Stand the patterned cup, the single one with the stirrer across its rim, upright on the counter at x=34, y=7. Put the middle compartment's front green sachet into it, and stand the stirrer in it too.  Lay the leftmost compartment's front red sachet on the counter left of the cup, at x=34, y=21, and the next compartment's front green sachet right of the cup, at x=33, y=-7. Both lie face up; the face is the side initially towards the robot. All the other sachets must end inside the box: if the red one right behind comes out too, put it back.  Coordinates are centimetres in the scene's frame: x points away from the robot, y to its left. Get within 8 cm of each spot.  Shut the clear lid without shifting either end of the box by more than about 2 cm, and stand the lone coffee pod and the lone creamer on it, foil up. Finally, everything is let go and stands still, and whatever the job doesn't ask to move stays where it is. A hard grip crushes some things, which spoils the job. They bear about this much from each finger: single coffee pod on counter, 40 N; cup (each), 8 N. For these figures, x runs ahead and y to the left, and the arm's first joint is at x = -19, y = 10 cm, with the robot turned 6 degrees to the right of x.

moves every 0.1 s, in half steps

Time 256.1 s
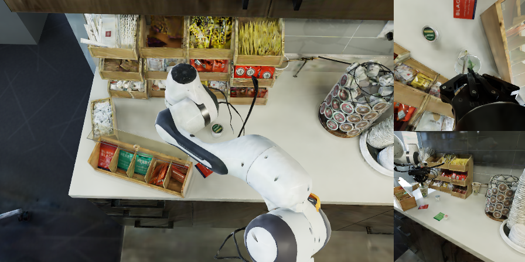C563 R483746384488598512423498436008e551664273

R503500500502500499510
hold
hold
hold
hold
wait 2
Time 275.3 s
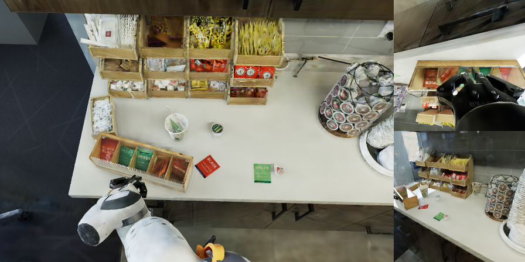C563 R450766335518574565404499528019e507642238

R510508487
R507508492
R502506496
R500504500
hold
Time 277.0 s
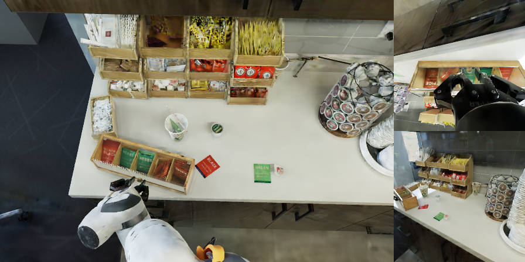C563 R451767334520573565405500530038e508642237

R497502502
R492478481499500498507
R489452458497500500507
R508406453479500506516
R535366457462500513510
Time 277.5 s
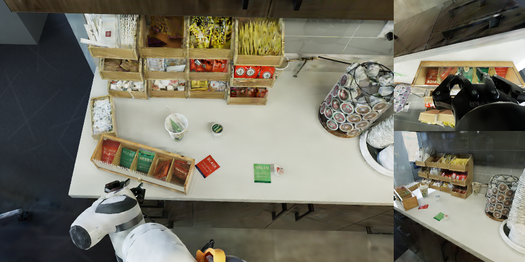C563 R449762330521578560405502531051e511641235

R574348477448500518518
R605344493443498522509
R636384519451498522511
R651426538458498518500
R659466555467500513505
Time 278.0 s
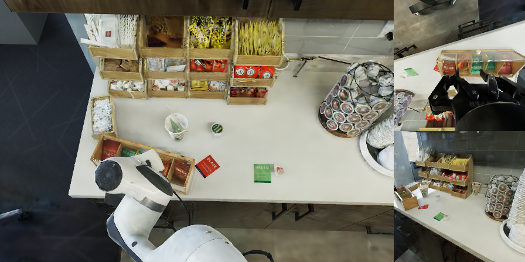C563 R468740333511595531405501532068e530637226

R660490566472500510500
R660498575475502510506
R662498581476502509500
R660500588476504509506
R657502594477504506500
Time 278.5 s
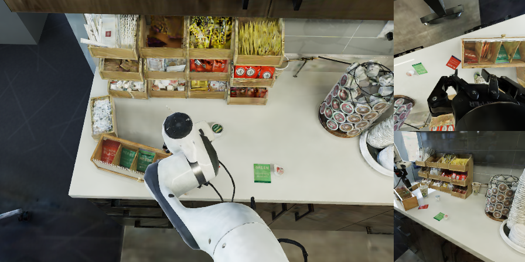C563 R496739344504599515405499532074e534637228

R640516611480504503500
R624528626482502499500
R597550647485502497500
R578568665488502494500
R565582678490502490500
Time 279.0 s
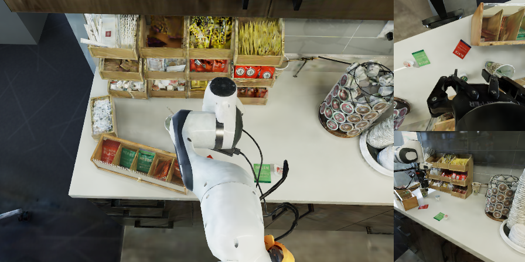C563 R517744366496600503406495533076e520644248

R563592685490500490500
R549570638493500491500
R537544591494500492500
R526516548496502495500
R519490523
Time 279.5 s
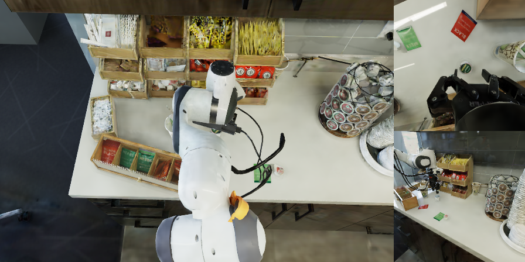C563 R521757385501600499405501532076e509660270

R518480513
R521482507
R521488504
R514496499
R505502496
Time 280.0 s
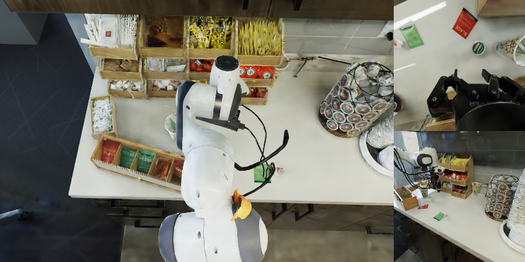C563 R524754387500600499406500534076e511660271

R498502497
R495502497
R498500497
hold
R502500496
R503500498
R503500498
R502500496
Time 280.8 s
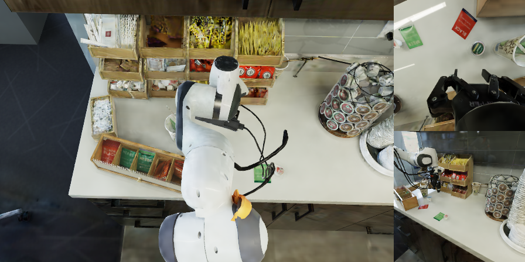C563 R523755387500600499406500533076e511660271

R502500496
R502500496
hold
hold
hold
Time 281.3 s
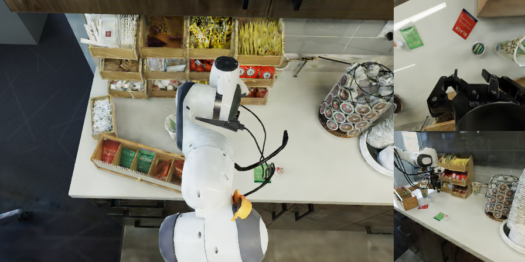C563 R524755387500600499406501534076e511660271

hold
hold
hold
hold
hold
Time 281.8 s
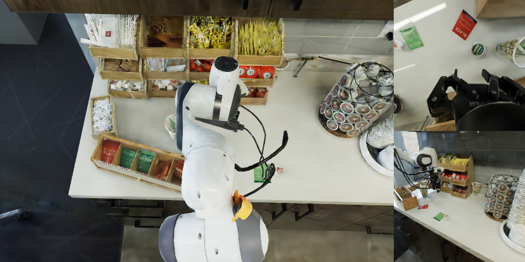C563 R523754386500600499406500534076e511660270

R502500503
R502500503
R498500497502472499500
R491500492502444499500
R484500487500422500500
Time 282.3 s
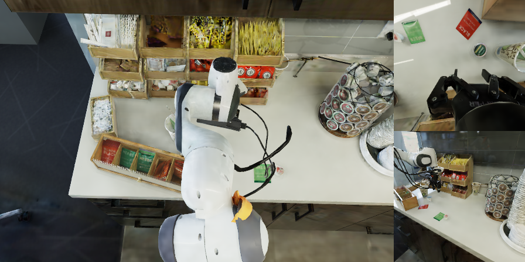C563 R523755386502600499402502520076e511659270

R478498482500412503500
R478498482500406503500
R479496481500404503500
R484496480498404504500
R485496481499404506500
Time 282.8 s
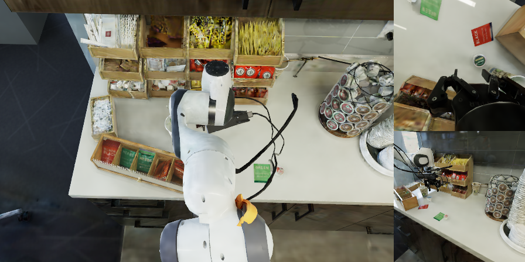C563 R519754383503600499407502463076e512656267

R486496483499404506500
R486498483501404504500
R483500482500406503500
R482502481500410503500
R477514480500424503500
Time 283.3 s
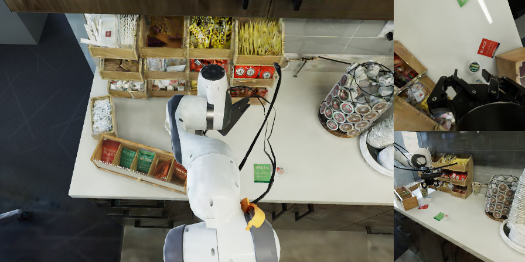C563 R515755379503600500442501418076e514654264

R472526481501436504500
R473540483501454504492
R475550484500466503492
R487554490500478503493
R495558497500486503500
